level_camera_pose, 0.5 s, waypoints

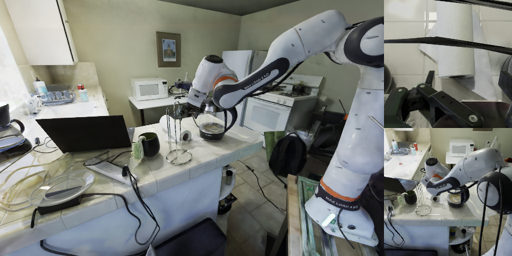R -20 297 761, -29 86 41, 86 5 51, 88. Camera 771, 1 42 91, 100 -1 0
R495574440471586541586505551088

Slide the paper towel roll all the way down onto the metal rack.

R489597446463582545583507556088
